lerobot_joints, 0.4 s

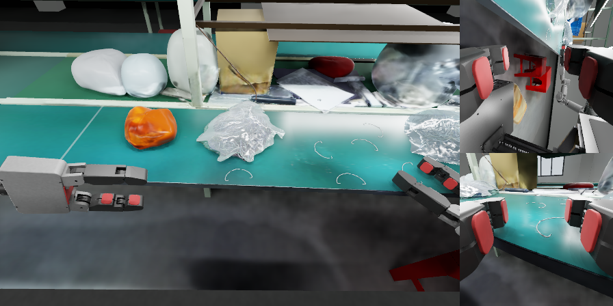R joints 95 -60 131 65 105 -73 91, 585 -584 33, 89 45 -5, 45 -89 -2, 106. L joints -94 -47 82 -96 -111 85 -16, 493 261 48, 19 -93 -33, 1 -33 94, 106. Torso joints 379. Base. Head 0 46. Camera 137 1 579, 69 0 -72, 1 -100 0
{"right_j1.pos": 95.2, "right_j2.pos": -60.5, "right_j3.pos": 130.7, "right_j4.pos": 65.1, "right_j5.pos": 105.4, "right_j6.pos": -73.4, "right_j7.pos": 90.6, "right_grip.pos": 100, "left_j1.pos": -94.0, "left_j2.pos": -47.4, "left_j3.pos": 82.2, "left_j4.pos": -96.1, "left_j5.pos": -111.4, "left_j6.pos": 85.4, "left_j7.pos": -15.9, "left_grip.pos": 100, "t1.pos": 378.8, "forward.pos": 0.0, "left.pos": 0.0, "turn_left.pos": 0.0, "pan.pos": 0.0, "tilt.pos": 45.8}

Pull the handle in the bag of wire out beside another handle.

{"right_j1.pos": 96.0, "right_j2.pos": -60.5, "right_j3.pos": 131.0, "right_j4.pos": 63.3, "right_j5.pos": 105.4, "right_j6.pos": -74.1, "right_j7.pos": 89.1, "right_grip.pos": 44, "left_j1.pos": -94.0, "left_j2.pos": -47.4, "left_j3.pos": 82.2, "left_j4.pos": -96.1, "left_j5.pos": -111.4, "left_j6.pos": 85.4, "left_j7.pos": -15.9, "left_grip.pos": 100, "t1.pos": 378.8, "forward.pos": 0.0, "left.pos": -0.2, "turn_left.pos": 0.0, "pan.pos": 0.0, "tilt.pos": 45.8}
